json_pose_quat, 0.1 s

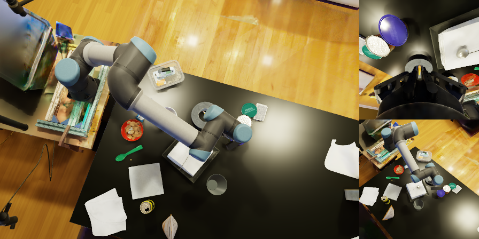R 743 -61 151, -25 26 -93, -73 -69 1, 7. Camera 616 -389 1405, -5 25 -97, 97 22 0
{"arm": {"position": [0.743, -0.061, 0.151], "rotation": [0.069, -0.903, 0.389, 0.168], "gripper": 0.007}}

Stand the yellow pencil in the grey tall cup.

{"arm": {"position": [0.744, -0.062, 0.157], "rotation": [0.069, -0.904, 0.389, 0.164], "gripper": 0.000}}
